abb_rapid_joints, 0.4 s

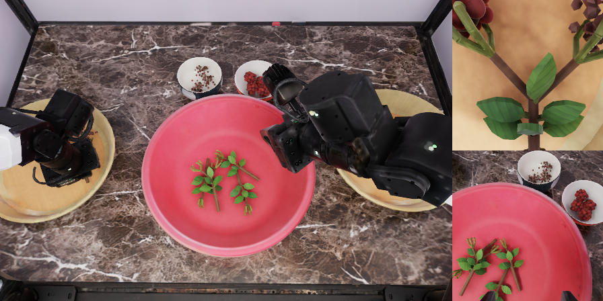R joints 58 85 75 -34 13 11, 272 -77 231, 58 45 -68, 62 -79 1, 48. L joints -21 89 51 -44 -9 -46, 267 324 36, 16 9 -98, 44 -90 -1, 6. Camera -2 2 706, 44 1 -90, 1 -100 -1
T_ROB_R: MoveAbsJ [58.0,84.8,74.7,-34.0,13.1,11.0], vmax, fine, tool0;
T_ROB_R: g_MoveTo 47.6;
T_ROB_L: MoveAbsJ [-20.9,89.3,51.3,-44.2,-8.7,-46.4], vmax, fine, tool0;
T_ROB_L: g_MoveTo 5.8;

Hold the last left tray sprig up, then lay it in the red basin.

T_ROB_R: g_MoveTo 48.3;
T_ROB_L: MoveAbsJ [-20.1,75.5,55.3,-50.2,-2.4,-19.6], vmax, fine, tool0;
T_ROB_L: g_MoveTo 0.0;
